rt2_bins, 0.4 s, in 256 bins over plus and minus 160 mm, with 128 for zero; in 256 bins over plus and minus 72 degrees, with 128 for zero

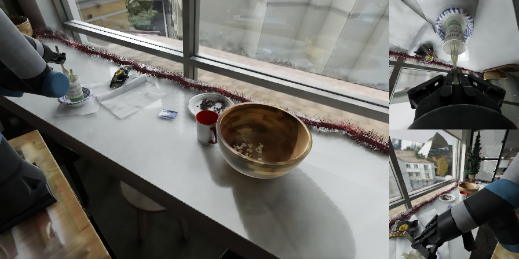R 297 430 214, 49 64 -59, -79 61 1, 9. Camera 137 -539 587, 52 53 -67, 73 -68 2

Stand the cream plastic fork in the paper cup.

0 128 128 85 128 128 128 255
